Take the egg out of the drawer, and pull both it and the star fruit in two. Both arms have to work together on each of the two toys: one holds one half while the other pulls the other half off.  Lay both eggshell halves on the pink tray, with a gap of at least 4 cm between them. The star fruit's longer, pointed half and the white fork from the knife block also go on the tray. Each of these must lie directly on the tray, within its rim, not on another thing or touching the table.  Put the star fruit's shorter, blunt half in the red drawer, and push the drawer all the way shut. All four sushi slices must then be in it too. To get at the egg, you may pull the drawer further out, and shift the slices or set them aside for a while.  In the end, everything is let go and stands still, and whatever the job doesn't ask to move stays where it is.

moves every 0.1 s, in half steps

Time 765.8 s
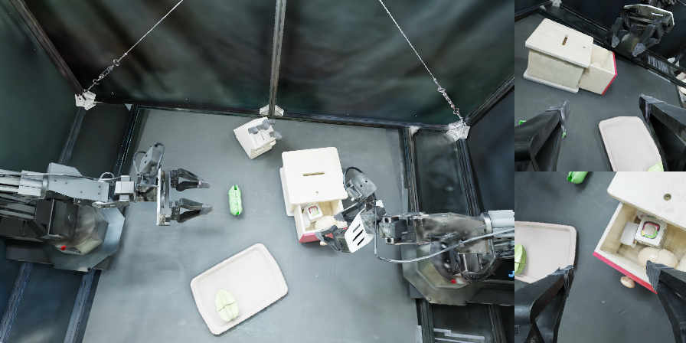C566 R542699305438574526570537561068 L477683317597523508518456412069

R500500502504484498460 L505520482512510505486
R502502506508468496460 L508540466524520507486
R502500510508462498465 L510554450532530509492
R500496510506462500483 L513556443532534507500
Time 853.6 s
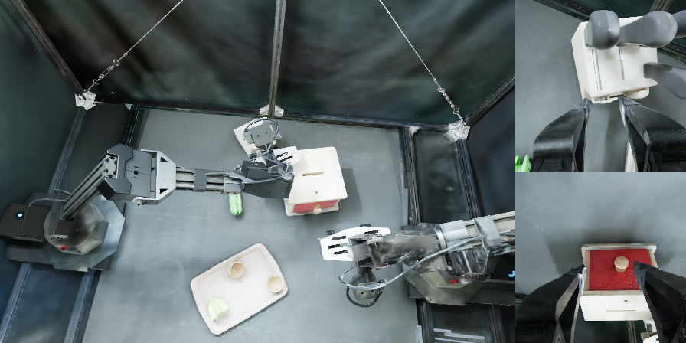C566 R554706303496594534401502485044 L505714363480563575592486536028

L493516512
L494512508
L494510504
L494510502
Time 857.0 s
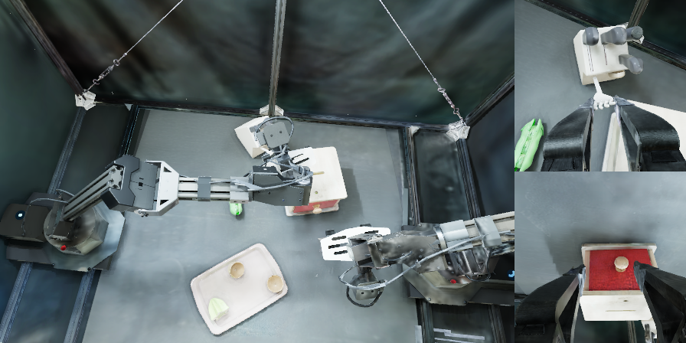C566 R554706303496594534401502485044 L512696352479564574591487538018

L506492492
L504494492
L504496492
L502498496
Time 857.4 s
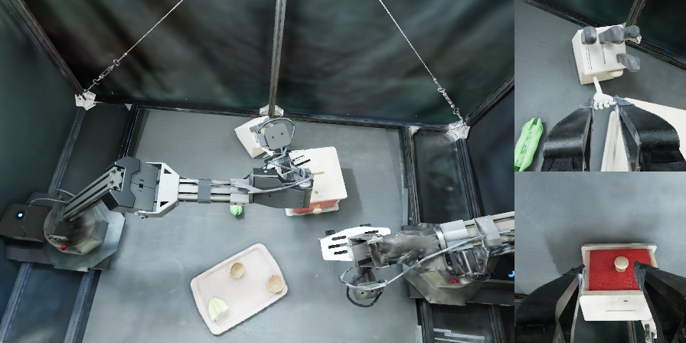C566 R554706303496594534401502485044 L512695351480564574592486537018

hold
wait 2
L495500482498512506500
L492500462494524508500
L490494454490536510500
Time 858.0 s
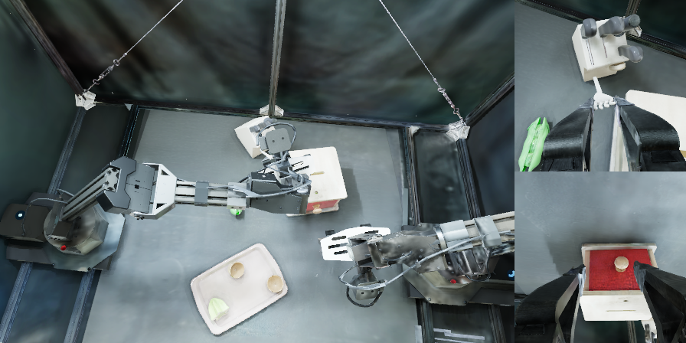C566 R554706303496594534401502485044 L512696348483564575595491529018

L488488457488542507500
L484492463488544507500
L481494467488544507500
L483496467488544505500
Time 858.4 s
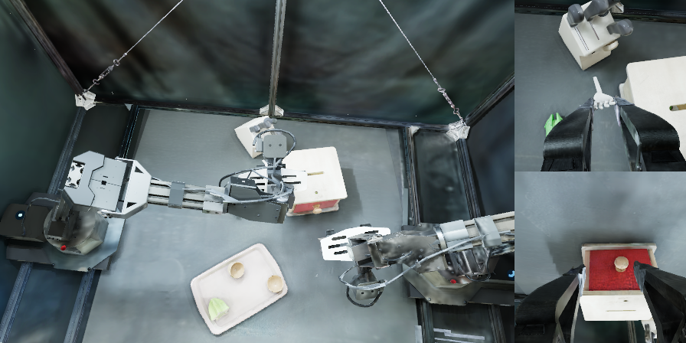C566 R554706303496594534401502485044 L510696341499569573600498502018

L482496463488544503500
L482500461488544501500
L482500461488544501500
L482502461488544499500
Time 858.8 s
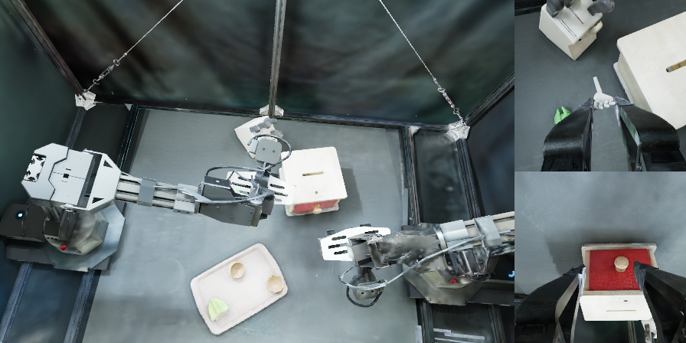C566 R554706303496594534401502485044 L507695335517574566597500475018

L482504459488546499500
L482506457488546497500
L482508457490546498500
L482508455490546496500
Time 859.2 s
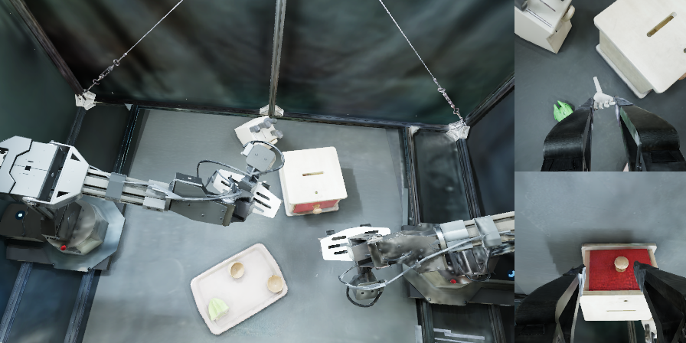C566 R554706303496594534401502485044 L505695329535577554586497449018

L480510455490546496500
L480510453490544494500
L480510453492544492500
L478514451492544490500
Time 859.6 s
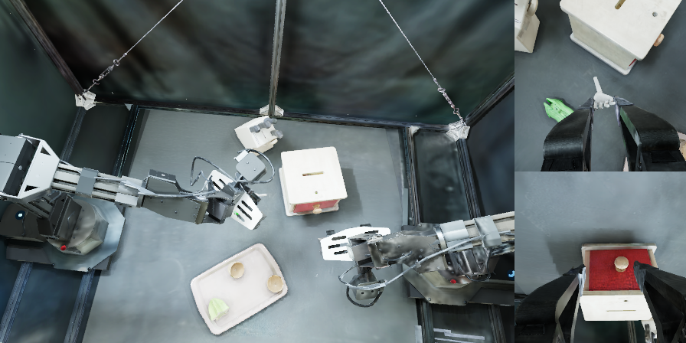C566 R554706303496594534401502485044 L502696321551577539568492427018

L478516449492546490500
L478516447495546488500
L478518449495544488500
L476520449495542486500
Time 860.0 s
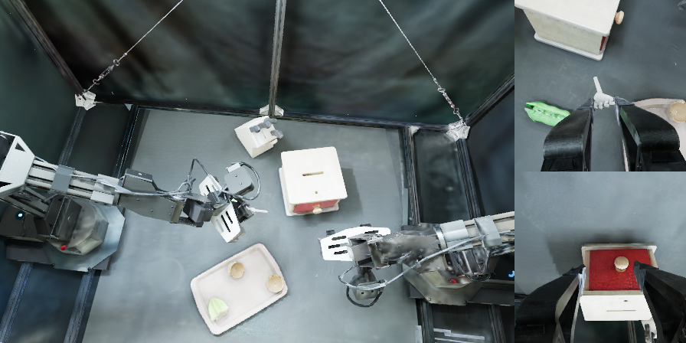C566 R554706303496594534401502485044 L499697312565573521544486411018

L476522449495542486500
L474522449497542484500
L474522453497540482500
L474526451497538482500
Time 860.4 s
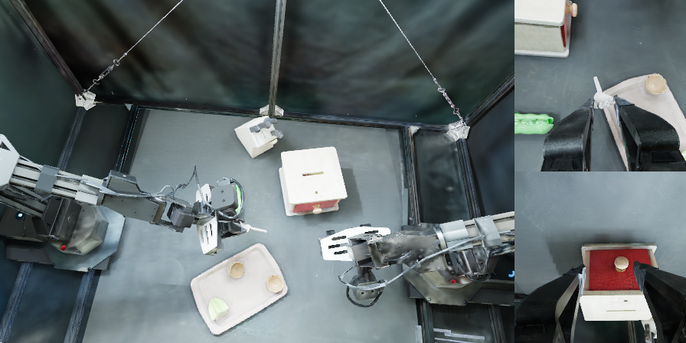C566 R554706303496594534401502485044 L495700303576565501516483403018

L474526453499538482500
L472528449501538480500
L470530449501538478500
L470530447497534478500
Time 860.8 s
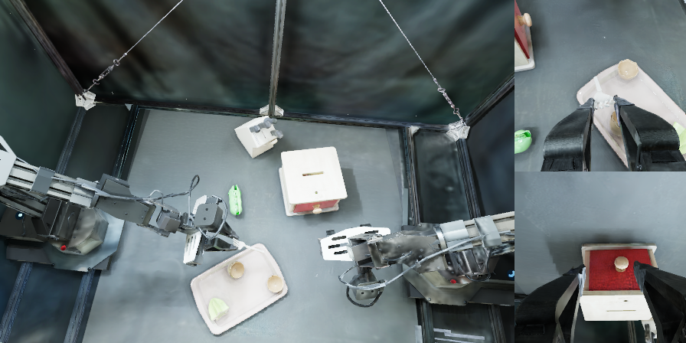C566 R554706303496594534401502485044 L491703293582555482487487402018

L470534445495532478500
L469540441497534478500
L467544438499534478500
L463544432501534476500
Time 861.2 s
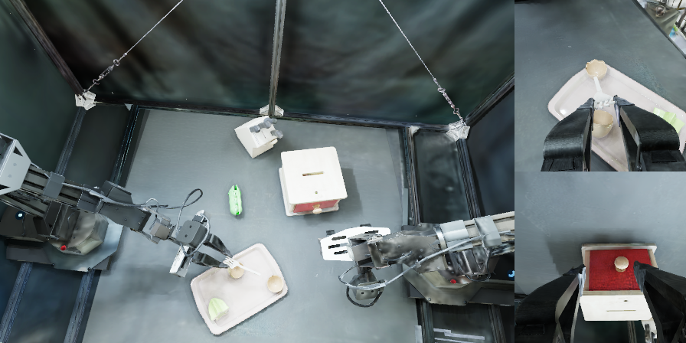C566 R554706303496594534401502485044 L486707283583542464463493407018

L461546430501532476500
L468554451499522484500
L477560473496512492500
L486564493
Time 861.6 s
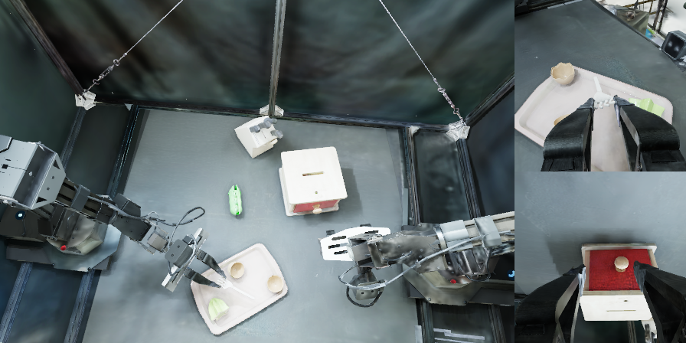C566 R554706303496594534401502485044 L483715274581533452449500414018

L490564502
L492548506498496504500
L488542507498494504500
L486540509498496504500
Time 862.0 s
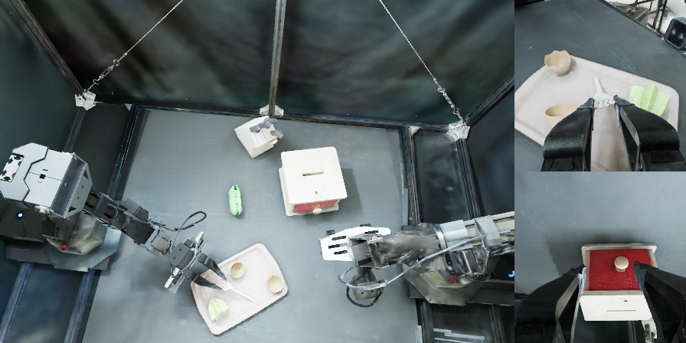C566 R554706303496594534401502485044 L482722274581532452449500414018

L484538507
L486532509500496506500
L485528511500496506500
L485526511500496504500
